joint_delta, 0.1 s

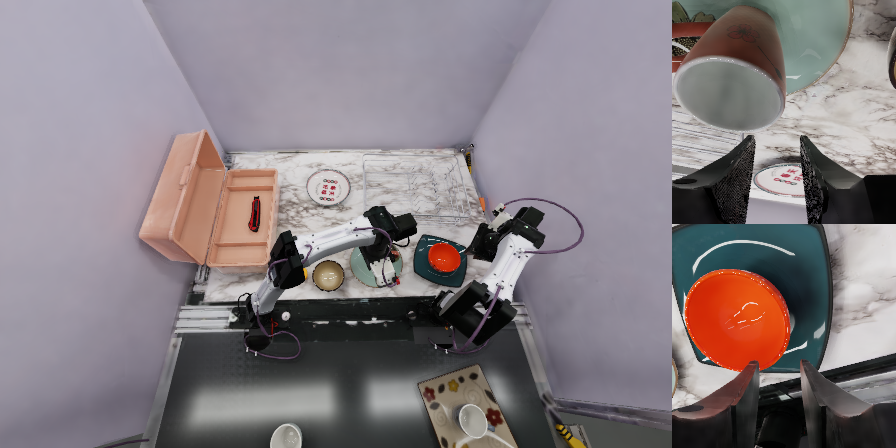R joints -43 64 57 -65 -17 -15, 174 -406 146, 42 2 -91, -38 -90 -20, 28. L joints -70 120 118 -85 0 93, 187 -70 148, 3 -4 -100, -31 95 -5, 33. Camera -167 41 950, 49 0 -87, -1 -100 0

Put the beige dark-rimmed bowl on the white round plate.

R500500500500500500501 L500500501500500500501
